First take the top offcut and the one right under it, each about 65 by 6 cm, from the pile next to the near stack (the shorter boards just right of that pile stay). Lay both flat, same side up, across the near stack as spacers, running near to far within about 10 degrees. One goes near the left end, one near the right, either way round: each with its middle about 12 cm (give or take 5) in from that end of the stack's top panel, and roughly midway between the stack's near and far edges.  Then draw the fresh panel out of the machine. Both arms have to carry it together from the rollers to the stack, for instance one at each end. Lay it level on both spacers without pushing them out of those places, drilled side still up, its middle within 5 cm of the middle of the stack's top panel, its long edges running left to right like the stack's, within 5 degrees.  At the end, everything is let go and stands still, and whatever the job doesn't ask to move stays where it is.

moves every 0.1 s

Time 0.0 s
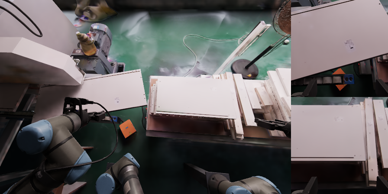C566 R641645280506588548600498492087 L427641294503587549599502490087

R506511500499500500500
R512523499498500500500
R522541499496501501500
R527550498496501501500
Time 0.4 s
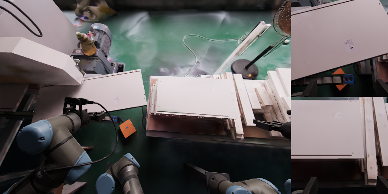C566 R646654279505589545600498491087 L427641294503587549599502490087

R533561498495501501500
R534564498494501501500
R536567498493501501500
R536567498494501501500
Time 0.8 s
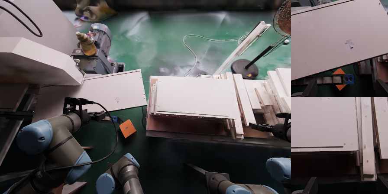C566 R658677278505592538599499490087 L427641294503587549599502490087

R536568497494501501500
R536568498494501501500
R536568498494501501500
R536568497494501501500
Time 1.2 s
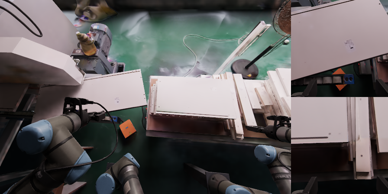C566 R671701278504595532599499488087 L427641294503587549599502490087

R536568497494502501500
R536567497494502501500
R534563498494501501500
R532559497494501501500
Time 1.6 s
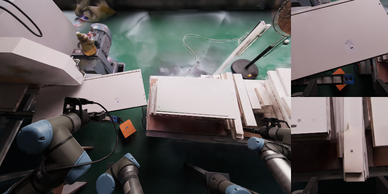C566 R684725277504597524599500486087 L427641294503587549599502490087

R525548498496500501500
R521538499497501501500
R511520500
R505508500
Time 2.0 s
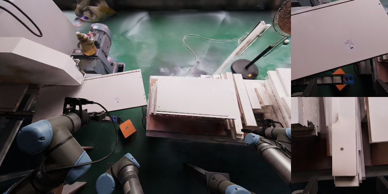C566 R691737276503598520599500486087 L427641294503587549599502490087

hold
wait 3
R501507503
R501514505
R501526508
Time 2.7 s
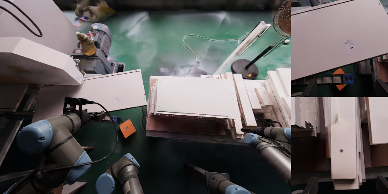C566 R691740277503598521599500486087 L427641294503587549599502490087

R501531509
R501536509
R501535509
R500531507500499500495
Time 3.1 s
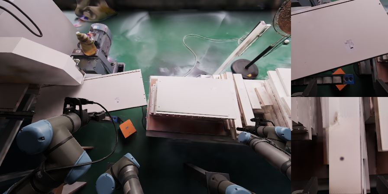C566 R691752281503598521599500486087 L427641294503587549599502490087

R500527504500499500495
R500519501500499500492
R499515500
R499508499500500500460
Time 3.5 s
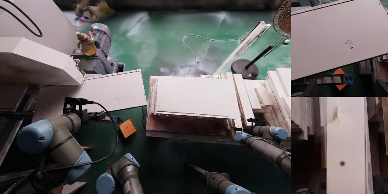C566 R692758281503598521599500487079 L427641294503587549599502490087

R499505499500500500460
R499501499500500500460
R500501499500500500460
R500501499499500500460
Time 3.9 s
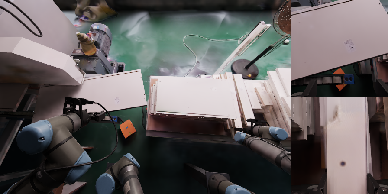C566 R692759281503598521599500487059 L427641294503587549599502490087

R500501499499500500460
R500501498499500500460
R501501497500499500490
R502501496500498500490
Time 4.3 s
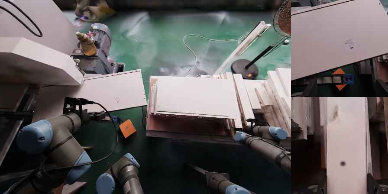C566 R692759281503598521599500487059 L427641294503587549599502490087

R504500495500497500490
R503500495
R503501496500498500490
R501499492
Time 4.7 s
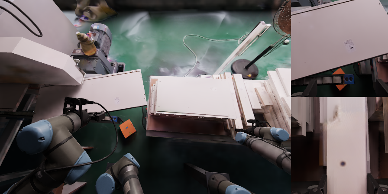C566 R693759280502598521600500490059 L427641294503587549599502490087

R500498486
R497497471
R496496462
R494496448
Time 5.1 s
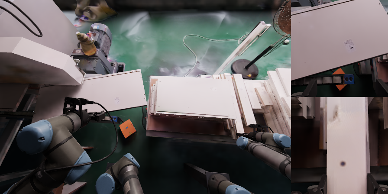C566 R691758269502598521600500491059 L427641294503587549599502490087

R493497441
R492499435
R493499434500501500490
R493499434
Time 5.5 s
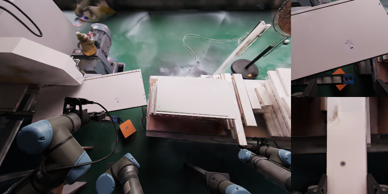C566 R688758246502598520600500490059 L427641294503587549599502490087

R493499434
R493500440501501500490
R494500444
R496500458
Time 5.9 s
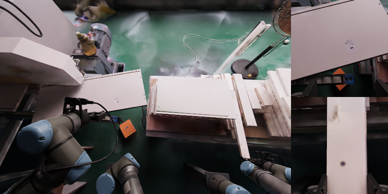C566 R686758224502598521599500489059 L427641294503587549599502490087

R497501468
R499501486
R499500494
hold
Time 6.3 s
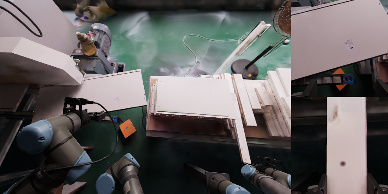C566 R685758218502598521599500489059 L427641294503587549599502490087

hold
hold
hold
R500499500500500500521
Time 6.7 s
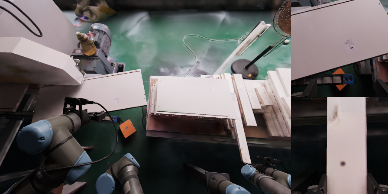C566 R685758218502598521599500489059 L427641294503587549599502490087

R500499500500500500521
R500499500500500500521
R500499501500500500515
R502500512501500500500
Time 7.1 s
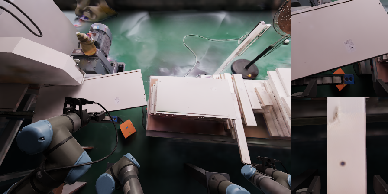C566 R685758219502598521599500489080 L427641294503587549599502490087

R503500523503500499500
R505500542506500499500
R505500552507500499500
R507500564508500500500
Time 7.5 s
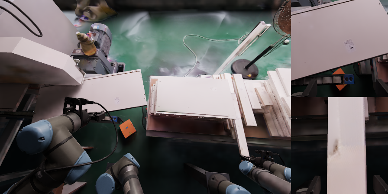C566 R687758233503596528599500489080 L427641294503587549599502490087

R507501566508500499500
R508501568509500499500
R507501567509500499500
R507500567509500499500
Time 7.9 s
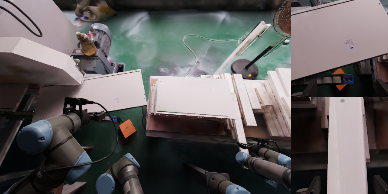C566 R690758258504592538599500489080 L427641294503587549599502490087

R507500566508500499500
R507501560507500499500
R507502555505500500500
R505502544503500500500
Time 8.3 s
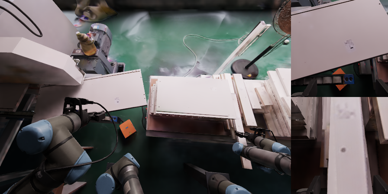C566 R692758279505589546599500489080 L427641294503587549599502490087

R504502537
R502502524
R502502519
R501502509
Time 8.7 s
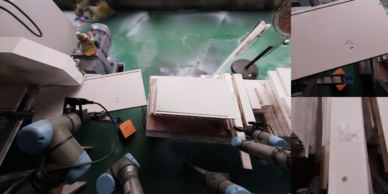C566 R693758288505588546599500489080 L427641294503587549599502490087

R501501504
hold
hold
hold
R500500499501500500460
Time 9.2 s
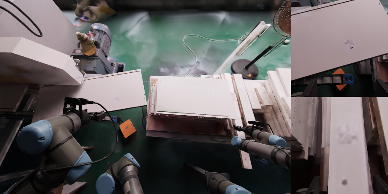C566 R693759289505589546599500489079 L427641294503587549599502490087

R500500500501500500460
R500500500501500500460
R500500500499500500460
R500500499499500500460
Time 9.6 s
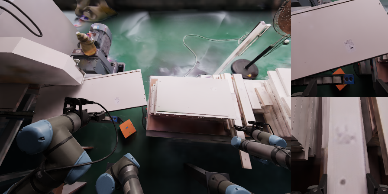C566 R693758289505588547599500489059 L427641294503587549599502490087

R500500499500500500460
R500490500501500500460
R500481500
R500465500
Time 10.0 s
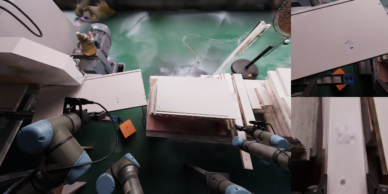C566 R693755289505588547599500489059 L427641294503587549599502490087

R500458500
R501449501
R501447502
R501447502
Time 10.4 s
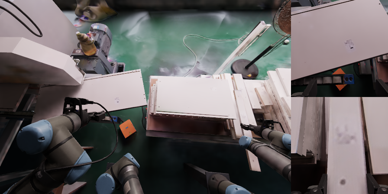C566 R693738289505588546599500489059 L427641294503587549599502490087

R500450501
R500459501
R500466501
R501481501
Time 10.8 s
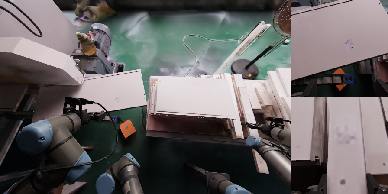C566 R693724288505588547599500489059 L427641294503587549599502490087

R501490502
R500498501
R500498501
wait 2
R487499507
R474499513
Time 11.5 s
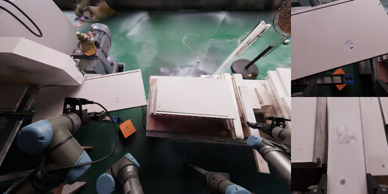C566 R691723290505588547599500489059 L427641294503587549599502490087

R452500522
R442500527
R430500532
R428500533
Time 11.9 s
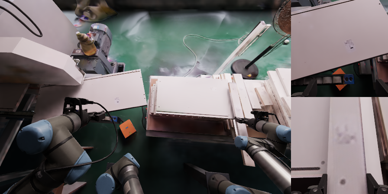C566 R670723300505588547599500489059 L427641294503587549599502490087

R426500534
R426500534
R426500534
R426500534499499500490
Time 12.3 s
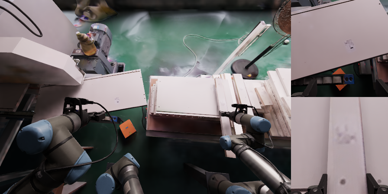C566 R643722313505588547599500489059 L427641294503587549599502490087

R426500535
R426501535
R426501534
R427501534
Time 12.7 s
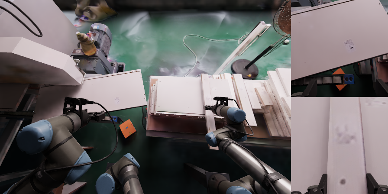C566 R616722325505588547600500490059 L427641294503587549599502490087

R427500534
R427501534
R426501534500499500490
R426501534
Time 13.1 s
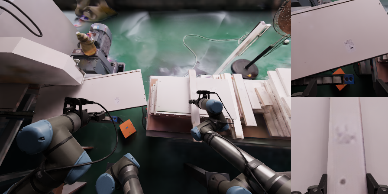C566 R590722338504588547600500491059 L427641294503587549599502490087

R426502534
R427502534
R430504533
R433505531
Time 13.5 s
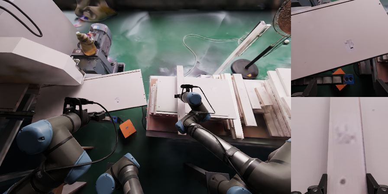C566 R564723350504588547600500491059 L427641294503587549599502490087

R444510526
R453515522
R469519514
R478519510
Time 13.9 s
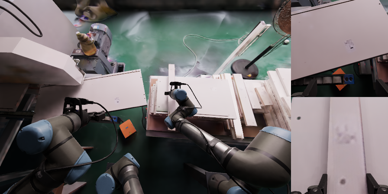C566 R548727358504588547600500491059 L427641294503587549599502490087

R491515504
R495511503
R499506501
R500505500
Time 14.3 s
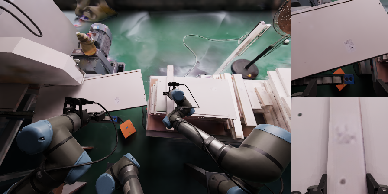C566 R546731359504588547600500491059 L427641294503587549599502490087

hold
hold
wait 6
R500500500500499500528
R500499500500499500528
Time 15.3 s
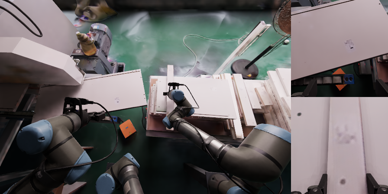C566 R546731359504588547600500491062 L427641294503587549599502490087

R500499500500499500528
R500499500500500500522
R501492497500500500509
R501485495
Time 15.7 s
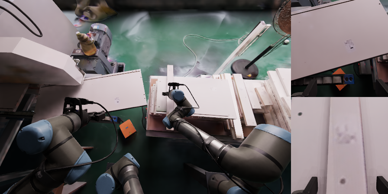C566 R546730358504588547600500492087 L427641294503587549599502490087

R506476489
R510473485499500500500
R526476476
R538480471497501500500
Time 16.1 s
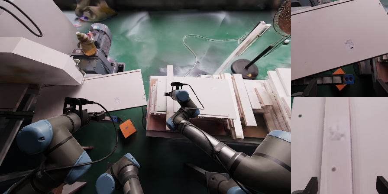C566 R552722352504589546600500492087 L427641294503587549599502490087

R555489464497501500500
R561491462496501501500
R568496460496500501500
R569495460496500501500
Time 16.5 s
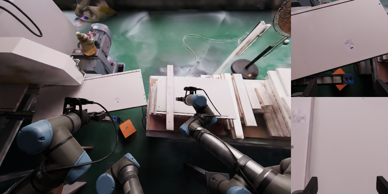C566 R574719338504591541600500490087 L427641294503587549599502490087

R570497459496500500500
R570497459496501501500
R570497460496501501500
R570497459496501501500
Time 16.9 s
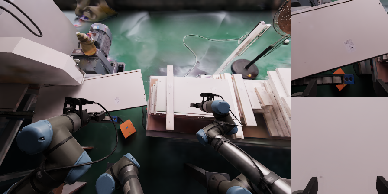C566 R599718323504593536599500489087 L427641294503587549599502490087

R569497458496500500500
R570497458496500500500
R570498459496500500500
R570498459496501501500
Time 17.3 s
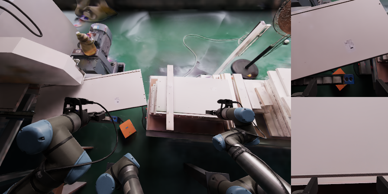C566 R624718308504595531599500489087 L427641294503587549599502490087

R570498459496501501500
R571497458496501501500
R570498458496500500500
R570498458495500500500
